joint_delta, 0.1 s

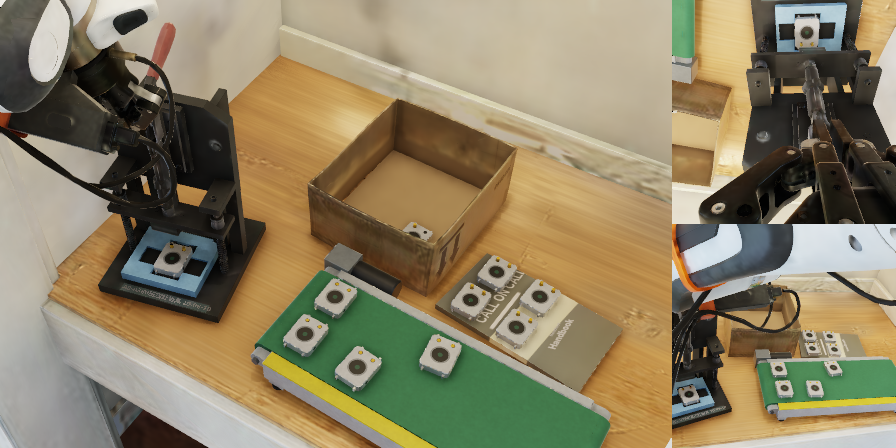R joints 6 2 16 -125 -8 146 11, 578 222 290, 32 8 -94, -29 96 -2, 8. Camera 149 -369 899, 54 40 -74, 59 -81 0

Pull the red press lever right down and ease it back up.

R501543503661524367460501
